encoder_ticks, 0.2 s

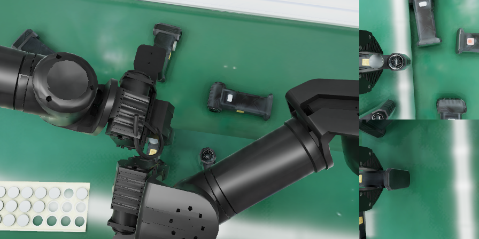R joints -79 -8 116 -125 40 42 90, 257 85 67, 34 -2 -94, 6 100 0, 28. L joints 74 137 58 -131 167 4 67, 308 82 110, 0 0 -100, -7 -100 0, 25. Camera 157 6 810, 27 4 -96, 14 -99 0
1154,1961,3373,626,2505,2528,3066,28,2886,3604,2708,562,3949,2099,2805,25

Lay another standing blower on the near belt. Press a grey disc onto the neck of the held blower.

1152,1961,3376,626,2503,2529,3064,0,2887,3604,2709,563,3949,2099,2805,19
